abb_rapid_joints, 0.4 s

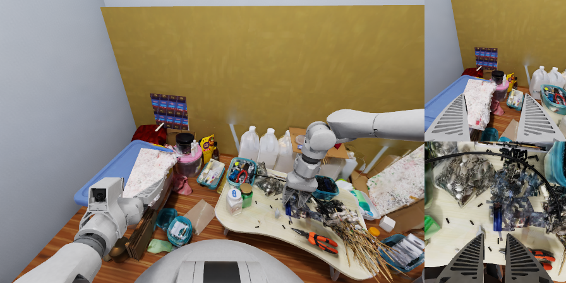R joints 42 -52 -122 -77 160 -46 -50, 473 -309 76, -6 2 -100, -26 -96 0, 45. L joints 107 -1 -6 -165 -4 39 -2, 406 250 286, 94 1 -35, 1 -100 0, 118. Base. Camera 39 23 713, 81 1 -59, 1 -100 0
T_ROB_R: MoveAbsJ [41.5,-52.1,-121.7,-77.1,159.8,-45.9,-49.8], vmax, fine, tool0;
T_ROB_R: g_MoveTo 45.2;
T_ROB_L: MoveAbsJ [106.8,-0.8,-5.6,-165.2,-3.6,38.9,-2.4], vmax, fine, tool0;
T_ROB_L: g_MoveTo 118.4;
Set_base [0.0,0.0,0.0];

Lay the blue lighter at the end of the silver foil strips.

T_ROB_R: MoveAbsJ [48.1,-58.8,-122.6,-87.3,163.5,-44.5,-56.2], vmax, fine, tool0;
T_ROB_R: g_MoveTo 60.3;
T_ROB_L: g_MoveTo 118.3;
